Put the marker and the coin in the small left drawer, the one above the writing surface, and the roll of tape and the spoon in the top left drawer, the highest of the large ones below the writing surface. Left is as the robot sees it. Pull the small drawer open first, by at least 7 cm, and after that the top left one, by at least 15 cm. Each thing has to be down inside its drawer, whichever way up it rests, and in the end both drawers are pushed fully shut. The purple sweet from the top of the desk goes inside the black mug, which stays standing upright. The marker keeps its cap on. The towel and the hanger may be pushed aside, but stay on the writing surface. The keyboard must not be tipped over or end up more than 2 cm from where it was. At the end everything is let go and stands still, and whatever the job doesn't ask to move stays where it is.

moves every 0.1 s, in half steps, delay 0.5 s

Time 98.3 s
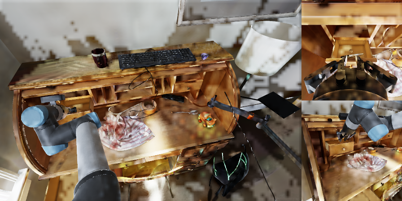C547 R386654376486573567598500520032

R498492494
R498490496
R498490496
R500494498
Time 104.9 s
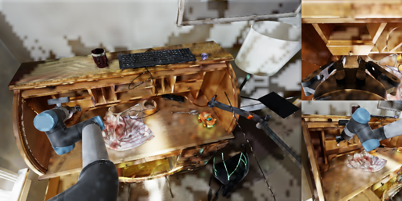C547 R385661385485565575598500520042

R504498496
R502496496
R502496496
R502496496
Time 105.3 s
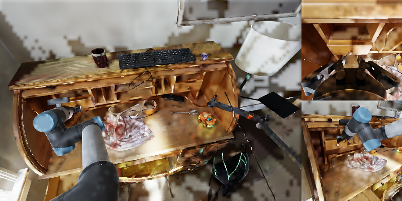C547 R386661384485565575598500520042

R504498496
R504498496
R504498496
R502498496
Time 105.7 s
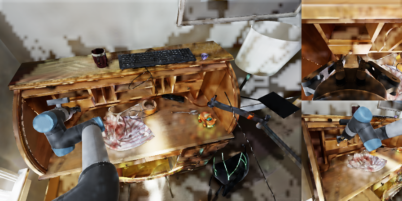C547 R386660383485564575598500520042

hold
hold
hold
hold
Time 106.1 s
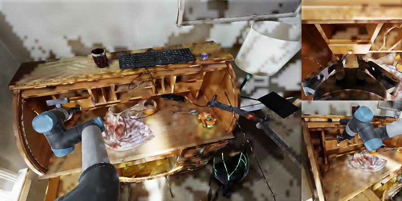C547 R386660382485565575598500520042

R533508512
R613532541500508500500
R712560567500516500500
R773574571500522500500
R768570550500520500500
R690548526500514500500
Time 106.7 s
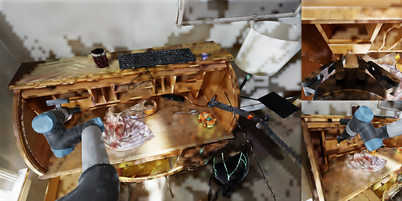C547 R387660382485564575598500520042

R593522508502506500500
R524504503
hold
hold
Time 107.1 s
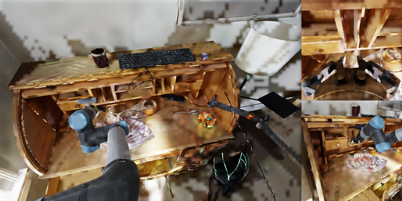C547 R423670392492564576599500510042

hold
R552512531500504500500
R668542590500514500500
R779570631502522500500
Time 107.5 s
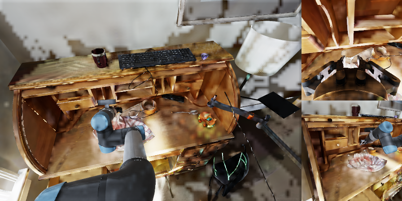C547 R441674394495564577600500506042

R710556591502516500500
R648542553502510500500
R555520519
R543518515
R500506500
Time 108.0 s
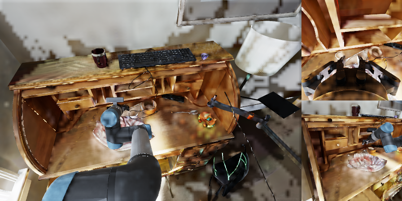C547 R459678404499564577600500501042

R500506500
R500504500
R500504500
hold
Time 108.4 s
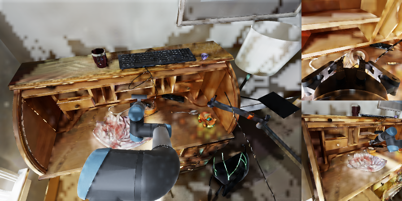C547 R485684414504563578600500494042

hold
hold
R500510508
R501518518
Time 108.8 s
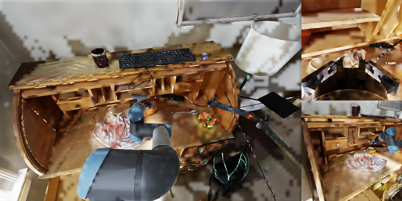C547 R485685414504563578600500494042

R501524524
R501518518
R501518518
R501518520
R502522526
R501516518
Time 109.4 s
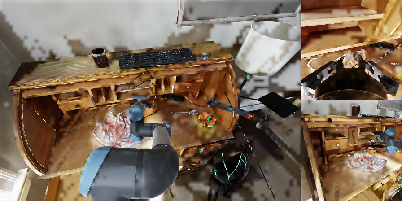C547 R485687416504563578600500494042

R501518518
R501520518
R501524524
R501518518
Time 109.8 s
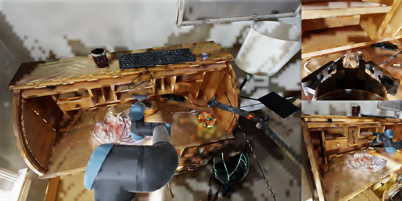C547 R485690419504563578600500494042

R501520516
R501524516
R501528520
R501522516
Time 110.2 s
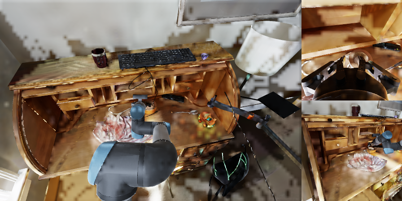C547 R485694423504563578600500494042

R501522514
R501524514
R501528516
R501522512
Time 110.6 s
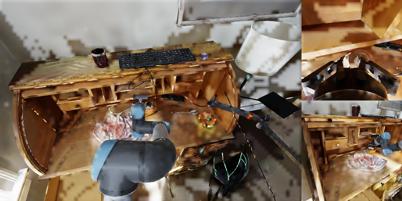C547 R486698426504563578600500494042

R501520510
R501520510
R501518510
R500514508
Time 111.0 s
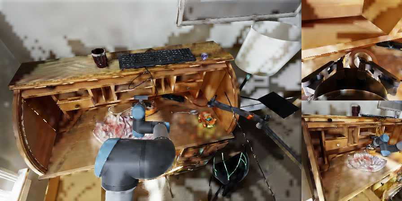C547 R486702429504563578600500494042

R500508506
R500506504
R500504502
hold
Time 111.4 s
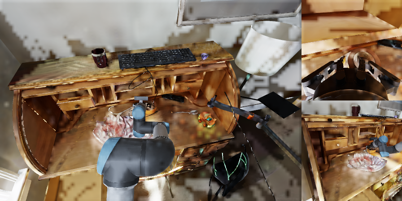C547 R486706431504563578600500494042

R500502502500500500488
R500500502500500500488
R500500500500500500460
R500500500500500500470
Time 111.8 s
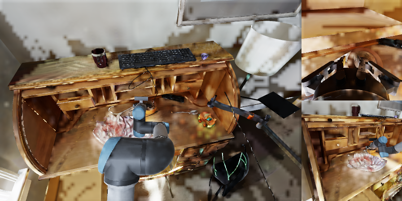C547 R486708432504563578600500494042

R500500500500500500472
R500500500498500500476
R496488498498498500476
R492476496500498500476
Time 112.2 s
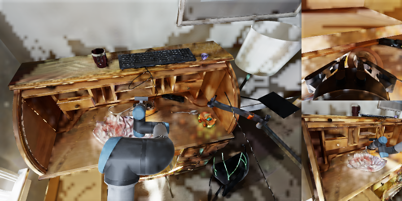C547 R486708432504563578600500494029

R492476498
R482484497502488500490
R472488496500478500490
R466488494500472500490
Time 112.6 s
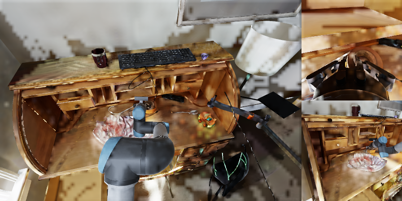C547 R486708432504563578600500494024

R476486497502480500490
R478486495502480500490
R474486496502478500490
R470488494502474500490
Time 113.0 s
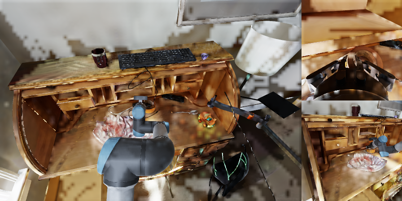C547 R484706431500563577600500499024

R478488495502480500490
R478488495502482500490
R476486495502484500490
R470486494502480500490
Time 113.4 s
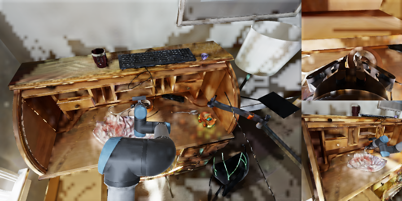C547 R477706430487564576599501516024

R476486495502484500490
R474484496500490500490
R474482496502496500490
R470482496
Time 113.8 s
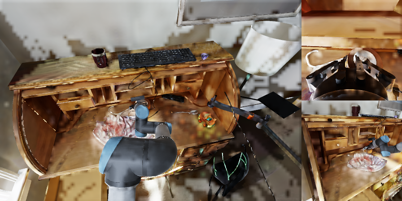C547 R472706429478563574596501528024

R474482496502496500490
R472482496
R470480496
R466480496
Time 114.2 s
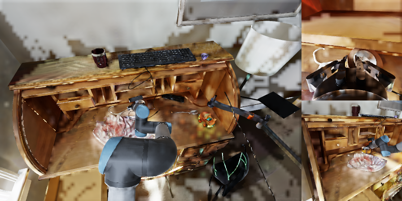C547 R468706428472564572594501535024

R472480496
R472480496
R470482494
R466480494
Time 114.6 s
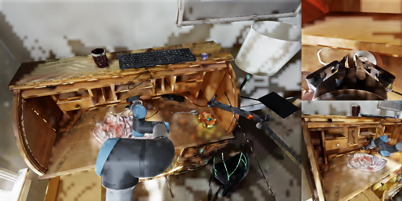C547 R462705427471564571593501537024

R472480496
R472480496
R472480494
R467478492
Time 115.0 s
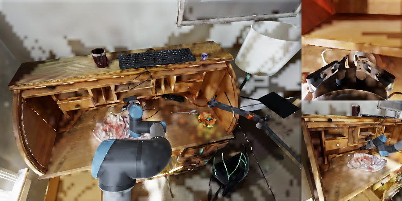C547 R458704426471564571593501537024

R474478494
R473478490
R475476485
R473474482
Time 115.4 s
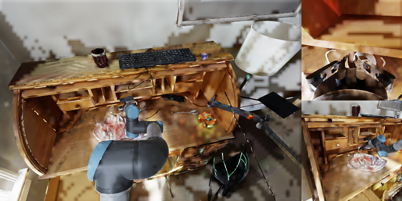C547 R453703425471564571593501537024

R477474485
R479474485
R481472481
R481470477
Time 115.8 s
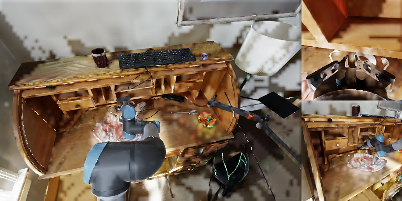C547 R448702423471564571593501537024

R485472481
R485472481
R485472479
R483470477
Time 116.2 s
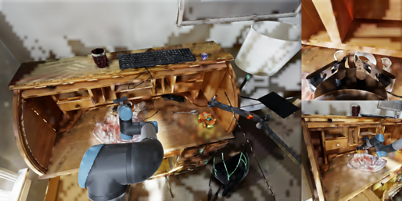C547 R444700419471564571593501537024

R485472481
R485472479502504500490
R487472477
R486472473502506500490
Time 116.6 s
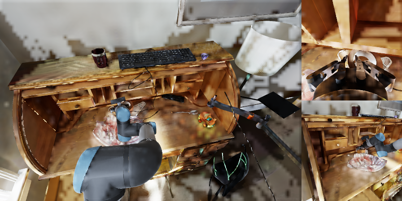C547 R441697416471564571593501537024

R489474479
R489476477504506500490
R490476475504508500490
R490476469502510500490
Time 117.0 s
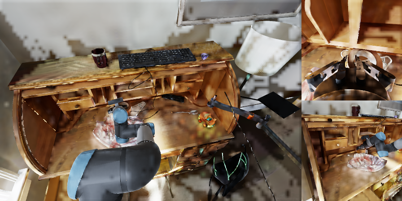C547 R439694411472564572593501536024

R492476474502508500490
R492476474502508500490
R492474474502508502490
R490474473502508502490
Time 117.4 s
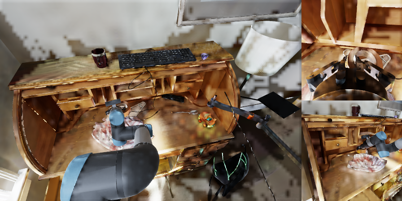C547 R437692408474564573594500533024

R493474476502506500490
R493470478
R493466478
R493464478502502502490
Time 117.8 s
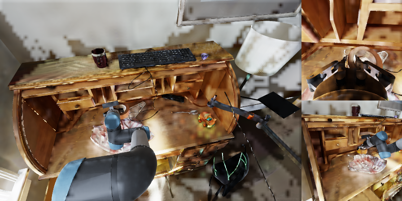C547 R436690403479564574596500528024

R495468482
R495466482
R495466482
R495462480
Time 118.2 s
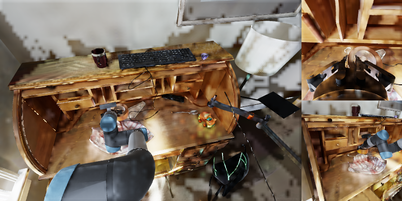C547 R435687399481564575597500525024

R495468484
R495476490
R498486496
R500490498
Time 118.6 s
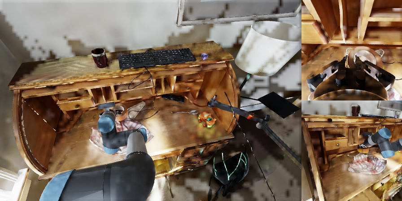C547 R434683395481563575597500524024

R500490498
R500490498
R500492500
R500496500
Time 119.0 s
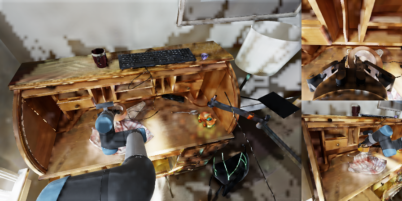C547 R434680393481563575597500524024

hold
hold
hold
hold
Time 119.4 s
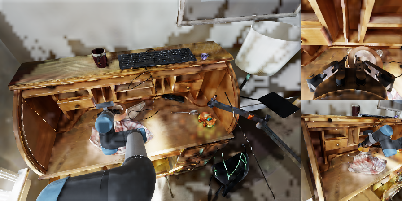C547 R434679393481563575597500524024

R480496473496502500490
R438490404486506503490
R394484310474512506490
R382482235468518504490
R426488312478512501490
R450494311482512499490
R469502320484512497490
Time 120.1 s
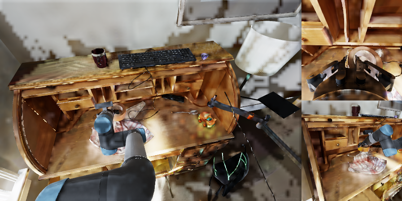C547 R430678387482565574597501522024

R473502313486512495490
R493500416494506496490
R499502480
hold
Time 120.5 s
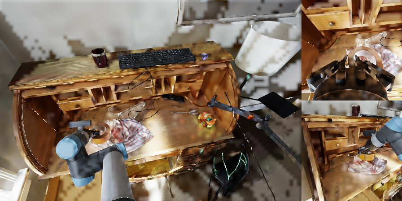C547 R415675352486575565599506514024

hold
hold
R487522483
R456572439496502498490
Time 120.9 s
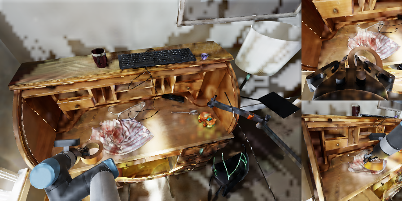C547 R411675327491579560600505508024

R425626380494506494490
R414658339496508492490
R430648336500508492490
R458604378502504494490
R484550441
R499516484
